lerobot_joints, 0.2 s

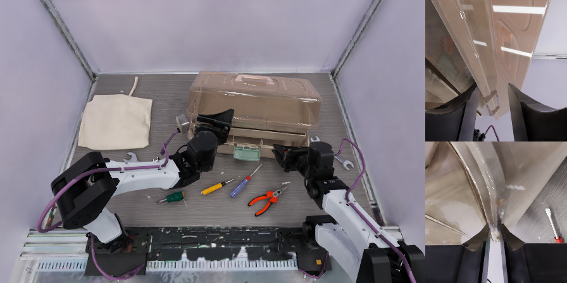R joints 4 52 15 4 -10 97, 284 -222 113, 81 23 -54, -57 8 -82, 14. L joints -58 96 50 38 -45 -89, 336 -47 232, 97 -22 -10, 8 -12 99, 43. Camera -112 -5 864, 49 1 -87, -1 -100 -1
{"right_j1.pos": 3.6, "right_j2.pos": 51.8, "right_j3.pos": 14.8, "right_j4.pos": 4.1, "right_j5.pos": -9.8, "right_j6.pos": 96.8, "right_grip.pos": 16, "left_j1.pos": -57.5, "left_j2.pos": 95.8, "left_j3.pos": 50.2, "left_j4.pos": 37.9, "left_j5.pos": -44.8, "left_j6.pos": -89.0, "left_grip.pos": 48}

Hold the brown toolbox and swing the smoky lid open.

{"right_j1.pos": 3.2, "right_j2.pos": 52.0, "right_j3.pos": 14.9, "right_j4.pos": 2.4, "right_j5.pos": -10.7, "right_j6.pos": 95.6, "right_grip.pos": 0, "left_j1.pos": -51.4, "left_j2.pos": 97.4, "left_j3.pos": 61.8, "left_j4.pos": 35.2, "left_j5.pos": -39.6, "left_j6.pos": -89.1, "left_grip.pos": 28}
